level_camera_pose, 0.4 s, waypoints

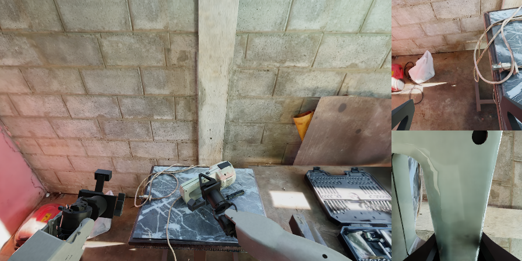R 22 628 541, -45 -1 89, -9 -99 -6, 33. L -303 568 407, -8 64 76, 99 17 -4, 89. Base. Camera 708, 0 58 82, 100 1 0
R505657385455499589491401494033 L424642352492564576599517496089 B500500500

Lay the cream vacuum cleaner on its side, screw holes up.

R504654386457513589484402506000 L424642352493564577599516496089 B500500499
